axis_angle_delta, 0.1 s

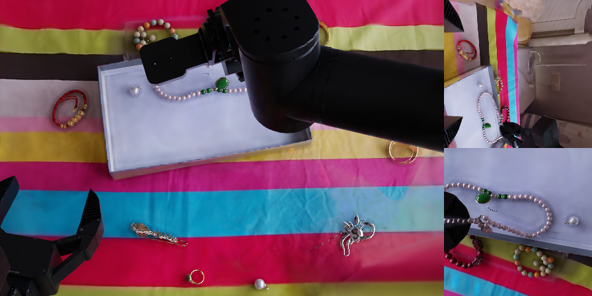R 574 -4 64, 34 7 -94, 88 32 34, 4. L 362 215 138, 94 -18 -29, -19 -98 2, 94. Camera 145 7 851, 34 0 -94, -1 -100 -1

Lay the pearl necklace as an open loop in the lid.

right position: 0.4 -0.6 -1.9; rotation: -0.95 0.20 0.26 0.6; gripper: 0.0
